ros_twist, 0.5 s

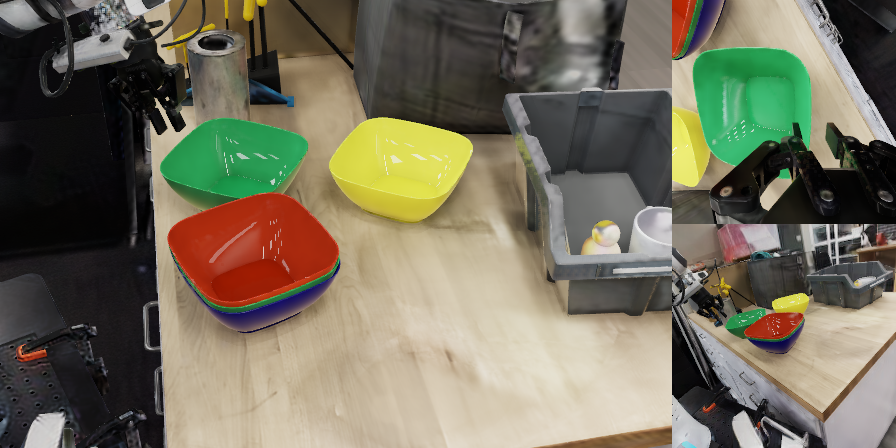R 436 243 119, 22 -30 -93, -53 76 -37, 32. Camera 36 -918 856, 41 68 -61, 86 -52 0

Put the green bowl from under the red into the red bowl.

twist: {linear: {x: 0.001, y: 0.000, z: 0.002}, angular: {x: 0.00, y: 0.00, z: 0.00}}
gripper: {position: 0.032}
